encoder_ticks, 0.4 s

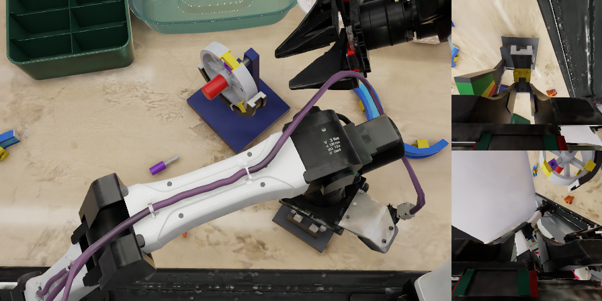R joints 11 101 106 -72 -64 42, 297 -77 333, -2 92 -40, -29 -39 -87, 54. L joints -68 131 130 -80 8 54, 177 -118 129, -8 -20 -98, -85 53 -4, 30. Camera -2 -2 848, 33 1 -94, 1 -100 -1
2179,3196,3257,1226,1318,2526,54,1272,3536,3527,1142,2138,2657,30

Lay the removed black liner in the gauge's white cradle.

2179,3196,3257,1226,1318,2526,54,1279,3560,3530,1126,2150,2680,16
